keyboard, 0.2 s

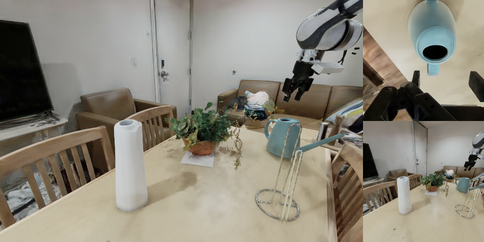R 493 192 773, -7 99 15, -93 0 -38, 65. Camera 458, 0 35 94, 100 0 0

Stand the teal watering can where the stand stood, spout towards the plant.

> a7 f21 w16 x1
